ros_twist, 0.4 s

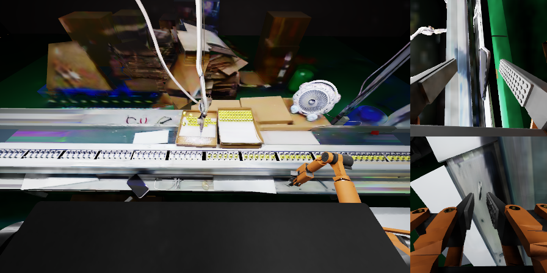R 372 -556 48, 0 1 -100, 94 -33 0, 21. L 267 434 16, 83 -54 -16, -14 9 -99, 68. Base. Camera 55 -2 930, 61 0 -79, 0 -100 1

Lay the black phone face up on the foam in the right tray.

right_twist: {linear: {x: 0.000, y: 0.000, z: -0.016}, angular: {x: 0.00, y: 0.00, z: 0.05}}
right_gripper: {position: 0.020}
left_twist: {linear: {x: -0.001, y: -0.005, z: -0.007}, angular: {x: -0.01, y: -0.01, z: -0.02}}
left_gripper: {position: 0.070}
cmd_vel: {linear: {x: 0.000, y: 0.000}, angular: {z: 0.000}}
